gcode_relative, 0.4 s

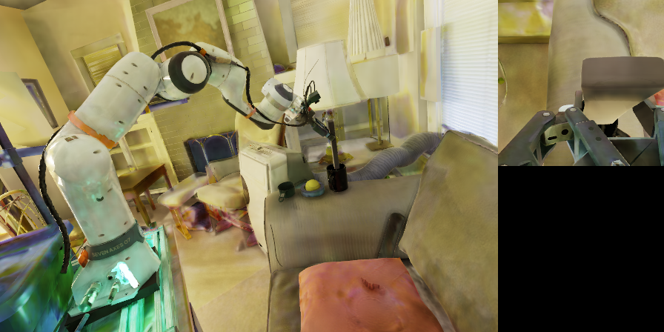R 828 185 491, 53 -36 -77, -57 -82 0, 54. Camera 190 -641 801, 28 90 -33, 90 -37 -24

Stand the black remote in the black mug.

G91 G1 X0.2 Y0.1 Z-11.7 A0.0 B0.0 C0.0 S13.4
